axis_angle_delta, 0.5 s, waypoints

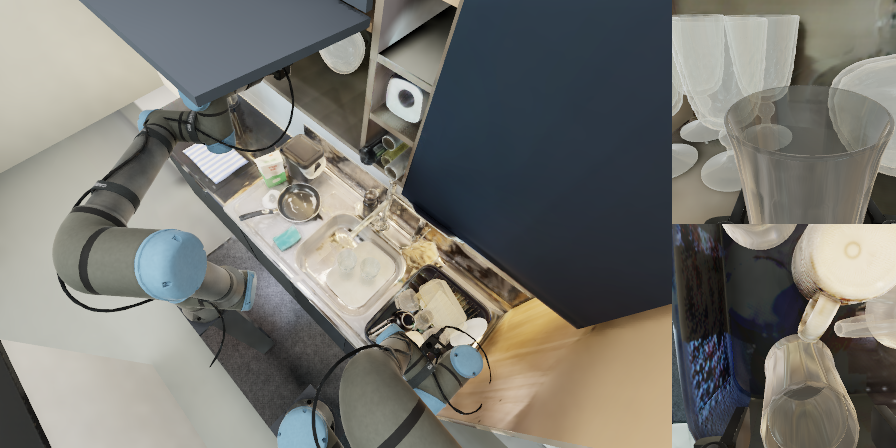R 391 -432 144, 0 1 -100, 100 -5 0, 75. L 592 441 735, 94 20 -26, 21 -98 0, 61. Camera 114 -256 1300, 33 33 -88, 71 -70 0

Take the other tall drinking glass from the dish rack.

right position: -0.1 0.0 -0.3; gripper: 3.2
left position: -0.2 -0.1 -0.1; rotation: -0.55 0.74 -0.38 0.1; gripper: 8.8
